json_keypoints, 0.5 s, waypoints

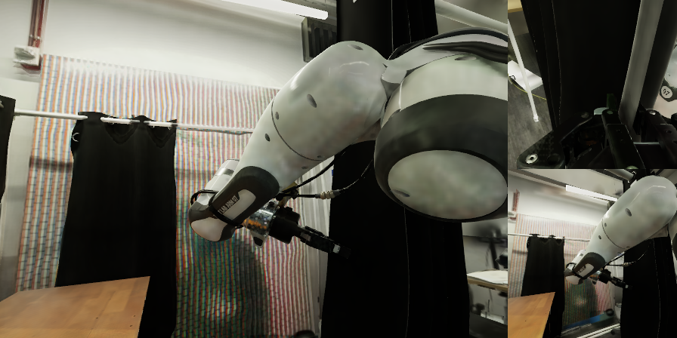R 374 103 236, -50 -76 -43, -83 55 -1, 13. Camera -77 504 328, 90 -39 17, -39 -92 -5
{"arm": {"points": [433.2, 193.7, 287.4, 387.4, 93.9, 236.2, 360.1, 112.0, 236.0]}}

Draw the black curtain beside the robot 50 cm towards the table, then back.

{"arm": {"points": [437.2, 320.7, 287.7, 382.9, 225.9, 237.0, 366.5, 237.4, 237.1]}}
